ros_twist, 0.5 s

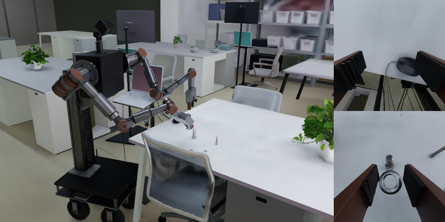R 553 76 110, 34 59 -73, 87 -50 0, 36. L 459 449 110, 1 0 -100, -1 -100 0, 72. Camera 1027 -1680 875, -32 88 -34, 94 34 0

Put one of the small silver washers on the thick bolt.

right_twist: {linear: {x: 0.054, y: 0.102, z: -0.018}, angular: {x: 0.00, y: 0.00, z: 0.00}}
right_gripper: {position: 0.032}
left_twist: {linear: {x: 0.000, y: 0.000, z: 0.000}, angular: {x: 0.00, y: 0.00, z: 0.00}}
left_gripper: {position: 0.071}
